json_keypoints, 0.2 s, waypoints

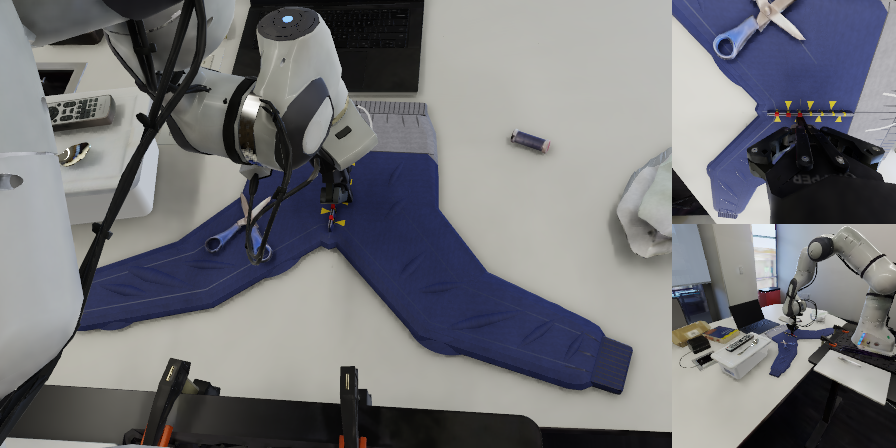R 546 -57 32, -1 -6 -100, 100 -6 0, 1. Camera 4 -199 850, 51 16 -85, 9 -99 -13
{"arm": {"points": [547.0, -50.1, 151.3, 535.9, -56.5, 31.5, 556.6, -57.7, 31.5]}}

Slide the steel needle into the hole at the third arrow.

{"arm": {"points": [546.7, -51.3, 151.3, 528.0, -57.6, 31.5, 563.7, -59.7, 31.4]}}
